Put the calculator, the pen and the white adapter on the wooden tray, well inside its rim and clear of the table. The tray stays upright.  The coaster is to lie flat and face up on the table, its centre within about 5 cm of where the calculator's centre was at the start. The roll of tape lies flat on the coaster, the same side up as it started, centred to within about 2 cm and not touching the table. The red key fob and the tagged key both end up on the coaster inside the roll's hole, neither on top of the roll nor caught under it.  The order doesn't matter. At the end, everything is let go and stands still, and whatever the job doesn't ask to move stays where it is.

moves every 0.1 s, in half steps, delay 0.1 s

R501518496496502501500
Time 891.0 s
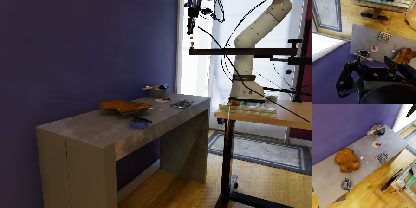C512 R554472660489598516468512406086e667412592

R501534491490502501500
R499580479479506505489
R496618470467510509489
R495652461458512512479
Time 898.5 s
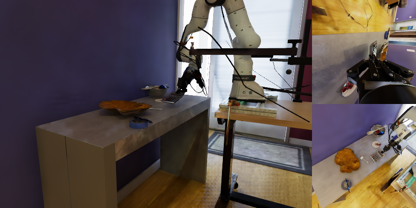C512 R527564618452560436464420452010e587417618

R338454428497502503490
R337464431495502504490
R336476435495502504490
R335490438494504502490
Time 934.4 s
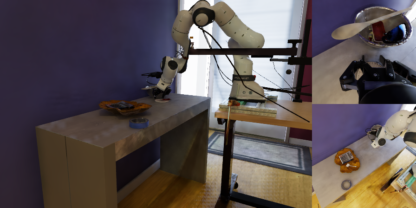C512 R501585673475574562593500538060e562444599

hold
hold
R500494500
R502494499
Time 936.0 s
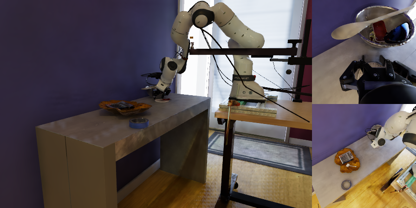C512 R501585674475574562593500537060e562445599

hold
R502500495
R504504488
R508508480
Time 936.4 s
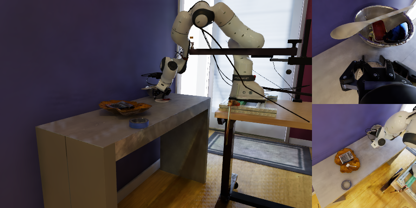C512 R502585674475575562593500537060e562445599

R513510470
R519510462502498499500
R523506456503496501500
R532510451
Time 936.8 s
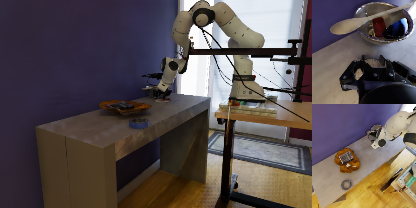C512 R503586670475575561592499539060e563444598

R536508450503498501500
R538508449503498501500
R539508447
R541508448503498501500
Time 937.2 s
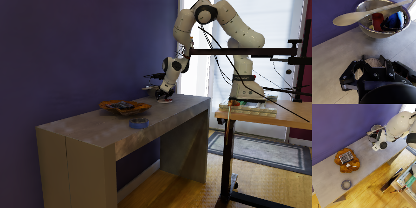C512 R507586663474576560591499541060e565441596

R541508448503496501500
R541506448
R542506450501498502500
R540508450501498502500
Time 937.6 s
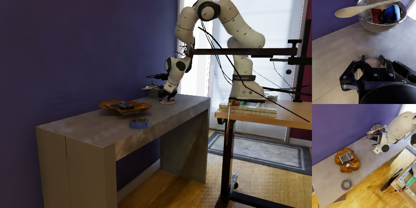C512 R512586656472576559590499544060e568437594

R540510450501498502500
R540510450501498502500
R540510450503496501500
R540514450
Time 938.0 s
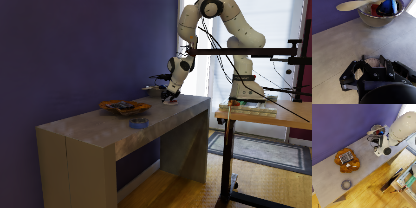C512 R517586650471576558589499546060e570435592

R542512450503498501500
R542512450501498502500
R545516451500498500500
R545516451500496500500
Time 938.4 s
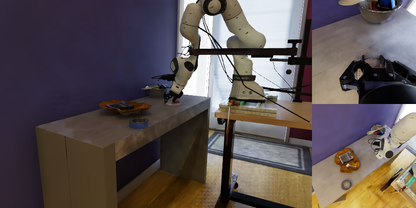C512 R521586643470576557588499547060e573432590

R543516454
R540518457e507500478
R543518454
R541518459
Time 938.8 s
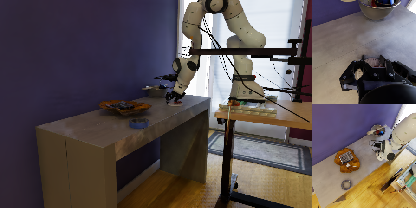C512 R524586639469577556587500549060e575430590

R535516467500498500500e505504477
R534518469
R528516476
R525516479
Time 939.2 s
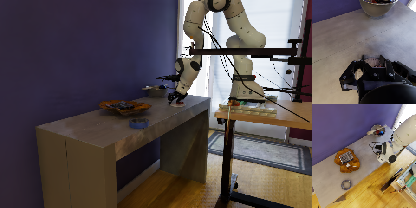C512 R527586635468577555587500550060e576429588

R523514482
R525512479
R523512482
R520512485
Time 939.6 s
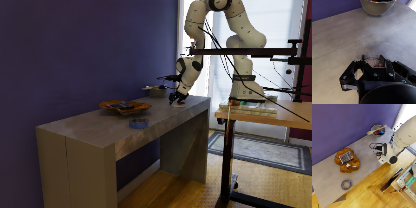C512 R529586633468577555586499551060e577429588

R516512490
R513512494
R511512496
R500500500500500500500
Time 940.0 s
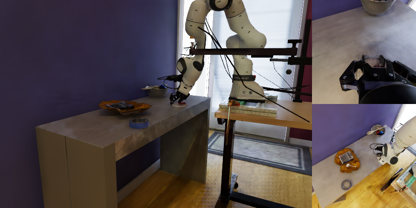C512 R529586632468577555586499551060e578428587

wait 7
R499486503
R496472506
R492452509
R489434512
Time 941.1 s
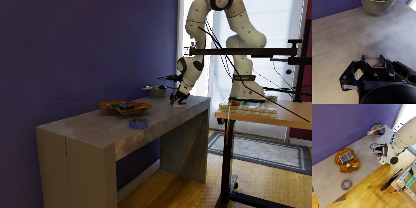C512 R529584632468577554585499552060e579427587

R483428493497506499500
R480426473495512498500
R474436448490518497500
R472446431490520495500
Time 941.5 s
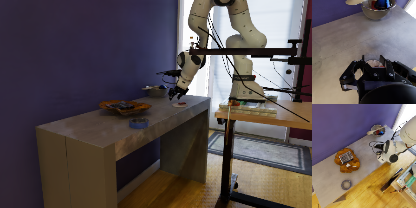C512 R526576629471579554588500547060e585421590

R470458419487522494500
R470464413489522493500
R466468406489526493494
R460470400489528493494
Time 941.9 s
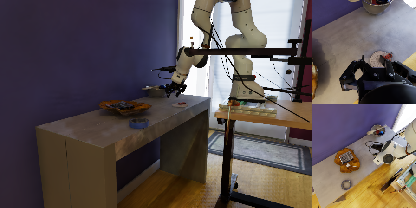C512 R523571613480585549593501536058e590417590

R452472383487532492493
R446476373485534493500
R442480361480538492495
R438486356478540493500
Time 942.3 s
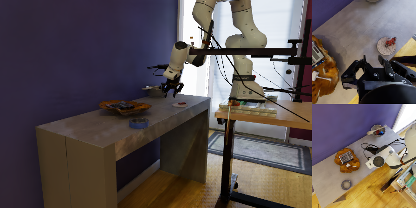C512 R517566592490590543598502520050e592417588

R435496353478542493500
R435508351478542493500
R435518347478542493495
R434524343478542493495
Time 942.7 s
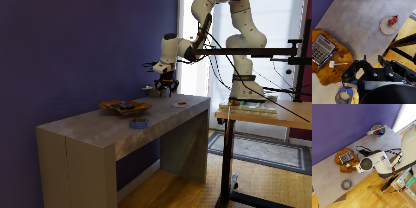C512 R509562568498595531600503500047e589420585

R435530340477544495500e426576464
R434532337478546497500e426582462
R435534334478548497500
R435536334476548498500
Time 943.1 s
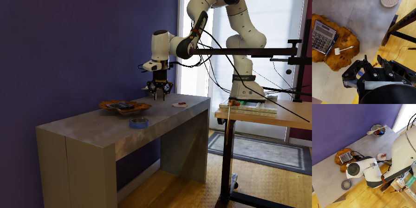C512 R500563543501598519598503480043e583428579

R435538334477548500500
R436542336477546501500
R444544354481542500500
R451544369483536499500
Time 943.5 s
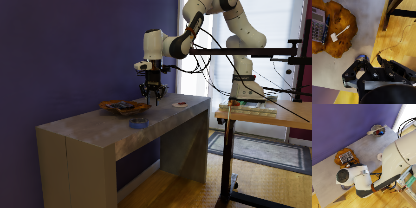C512 R492564520500600506591503460043e577437574

R465542402489528498500
R472536429492522496500
R482530460496514495500
R490526478498510494500
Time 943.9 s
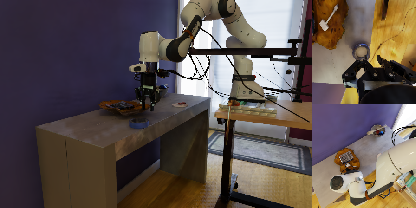C512 R487567507498600500587502451043e574444569

R496522489500508494500
R500520494500506494500
R502518495500506494500
R505520496499506492500
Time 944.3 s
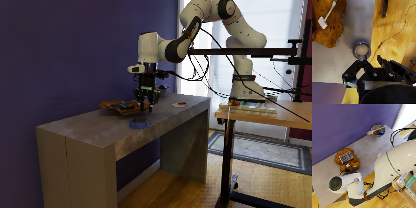C512 R487568506498600500586502450043e573447568

R502518495500504494500
R501514496
R499508498
R499502498
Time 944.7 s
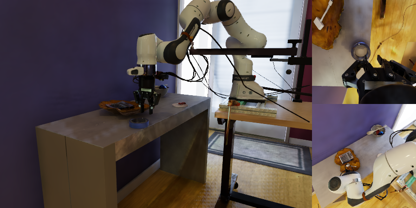C512 R487570506500600500586500448043e572449568

hold
R500494500
R501496502
R503498503
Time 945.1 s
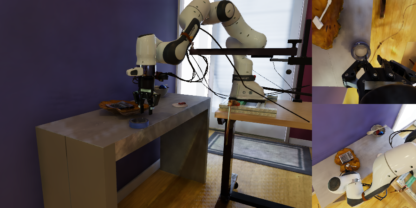C512 R487570505500600500586500448043e572449568

R503498503
R503498503
R503498503
R503498503
R503498503
R503498503
R503498503
R503498503
R503498503
R503498503
R503498503
R501496502
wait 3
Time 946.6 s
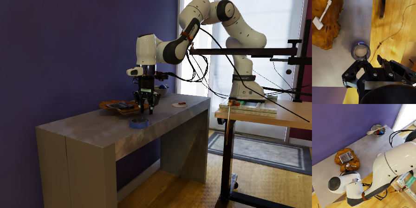C512 R487570506501600500585500448043e572449568

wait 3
R499514503
R499524504
R498538505
R493550504
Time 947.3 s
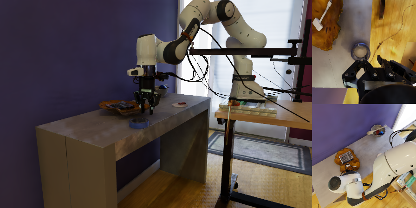C512 R488571507502600501585499448043e572449568

R490552501
R489552498
R488548496
R487544494
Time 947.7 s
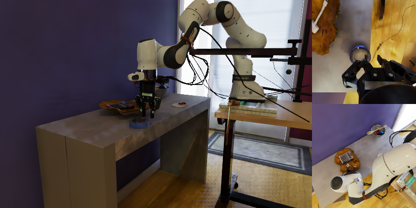C512 R489576509502600501585499447043e571451568

R487540492
R487538492
R487530492
R484524491
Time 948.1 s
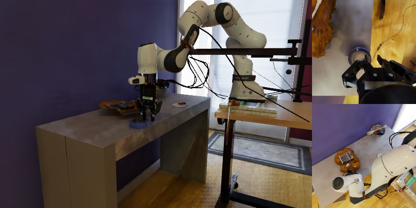C512 R489580509502600501585499447043e571452567

R484518491
R484516491
R484514491
R484514491
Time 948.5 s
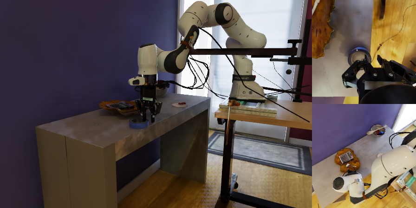C512 R489581509502600501585499448043e570453567

R485514493
R487512494
R490508495
R492502496
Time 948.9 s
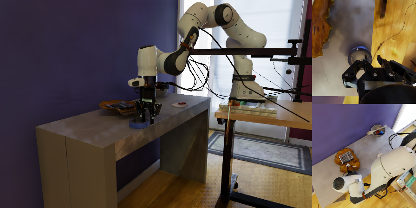C512 R488582508501600500585499448043e570454567

R495498498
hold
hold
R503498503
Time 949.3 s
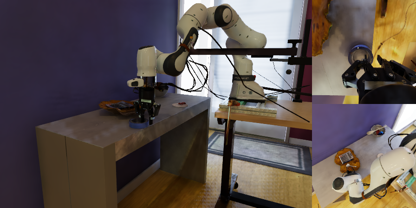C512 R487582507500600499586500448043e570455567

R504500505
R504500505
R504500505
R504500505
R504500505
R504500505
R504500505
R503500503
R503500503
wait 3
R501498502500500500460
R500496500500500500460
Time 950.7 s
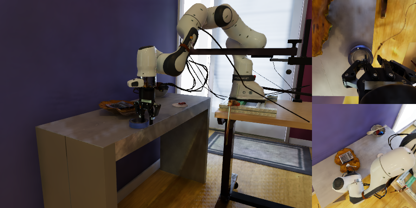C512 R487583508501600500586500448040e570455567

R500496500500500500460
R500496500500500500469
R500496500500500500478
R500496500500500500486
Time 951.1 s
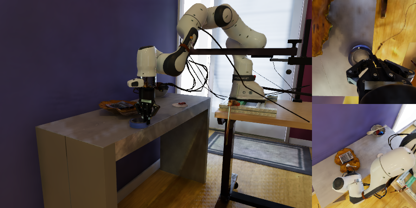C512 R487583508501600500586500448011e570455567

R502496499500500500488
R502496499500500500489
R502496499500500500489
hold
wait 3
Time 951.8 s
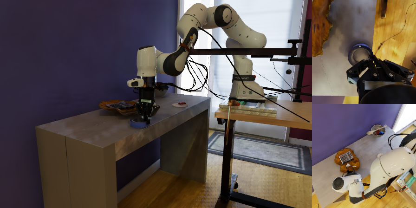C512 R487582508500600500586500448011e570455567

hold
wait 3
R500486500
R499472498
R500452500
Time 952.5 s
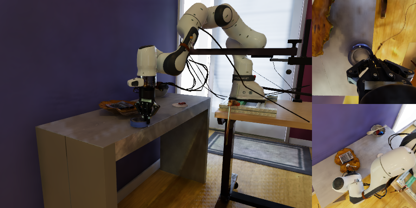C512 R487581508501600500586500448011e570454567

R500436500
R513418527500514500490
R527408554500528500490
R548414598500546500490
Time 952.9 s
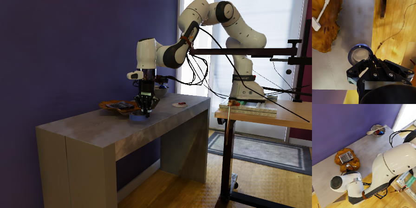C512 R487571509500600500584500445011e573446570

R563422629499558498490
R576438649497566499490
R581452656496570501490
R586466659494570502490
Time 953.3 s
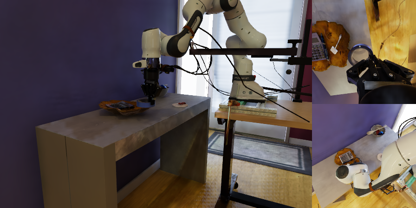C512 R495561530501600503565501424011e581431577

R585474657495570504490
R584482655493570504490
R579486653493572504490
R576490649494572506490
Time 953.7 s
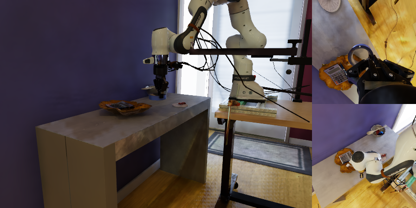C512 R507559555503600503536502407011e590419586

R571494647494572506490
R567500646494572506490
R564506645494572508490
R560512644496570508490
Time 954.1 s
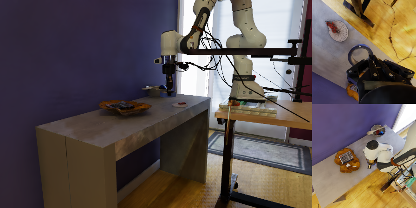C512 R519561580503600502502502400011e596413595

R555518644496570508490
R550526639496570508490
R544532635497570510490
R533536622499562509490
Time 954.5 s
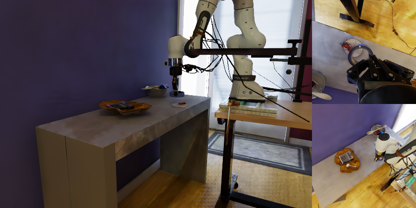C512 R531566603504600500469502405011e599410602

R524538608499556509490e474510530
R508536580501544508490e465516522
R495538561503534508490
R483540536502522506490
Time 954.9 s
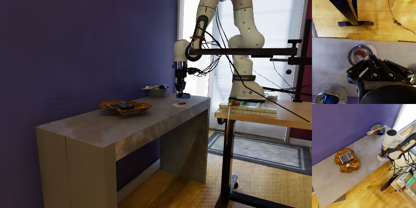C512 R539571617503600499448501415011e597411606

R474540517502514506490
R469532508502508506490
R467524507502504506490
R463514510502502506490
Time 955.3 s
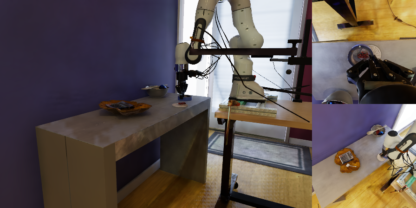C512 R540575617503600499444501417011e594412606

R461510511502502506490
R460508512502502506490
R460508512502502506490
R468508511
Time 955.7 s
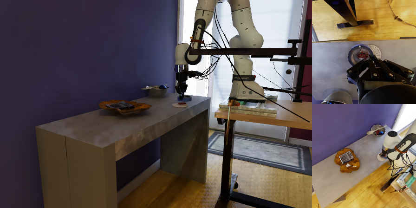C512 R538575618502600499444500417011e593413606

R479508507
R491506503
R498504501
hold
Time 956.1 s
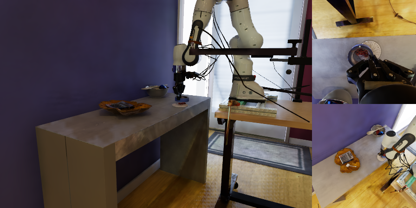C512 R535576619501600500443500418011e590414606

R502496499
R502494499
R502494499
R502494499
R502494499
R502494499
R502494499
R502494499
R502496499
R504496499
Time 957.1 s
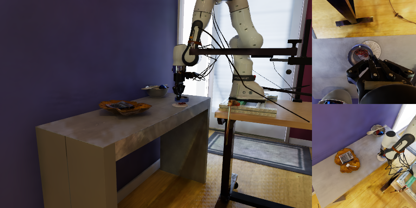C512 R535576619500600500443500418011e590414606

R504498501
R506498500
R506500500
R504500501
hold
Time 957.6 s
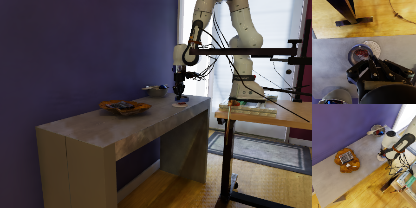C512 R535576619500600500443500418011e591414606

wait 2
R501506502
R501512504
R504516505
R504522507
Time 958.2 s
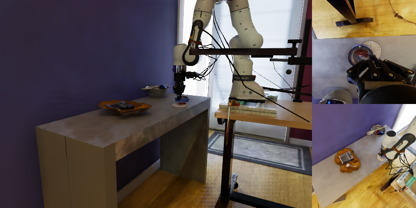C512 R536576619501600500443500418011e591414606

R503526503
R501530504
R498532501
R496534501
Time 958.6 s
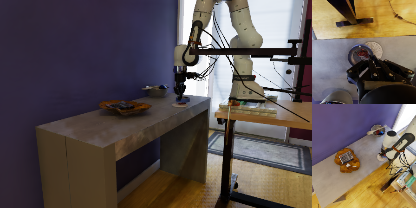C512 R537577620501600499443500418011e590415607

R496530499
R494524500
R491520499
R489518499
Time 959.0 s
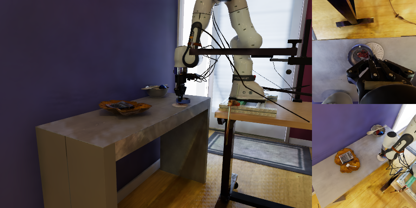C512 R538579620501600499443500418011e588416607

R489518499
R489518499
R491516499
R492514501
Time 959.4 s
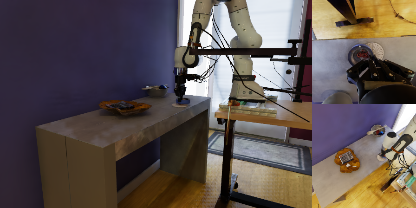C512 R537580620500600500443500418011e588416607

R494510500
R499510503
R503510501
R503510501
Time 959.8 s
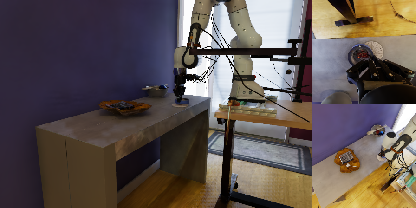C512 R536580620500600500443500418011e587417607

R503508501
R503500501
R503492501
R499486498
R498478494
R494480489
R494480481
R498482482
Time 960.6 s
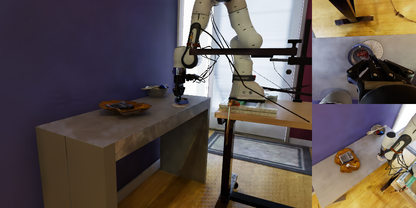C512 R535579620499600500444500417011e587417606

R502484487
R506484492
R507486496
R507486496
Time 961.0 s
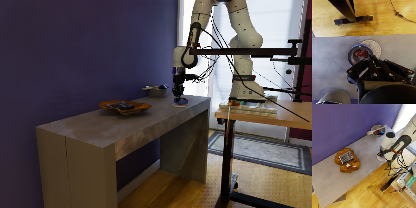C512 R534579619499600500444500417011e587416606

R506486494
R506484494
R504486492
R502490495
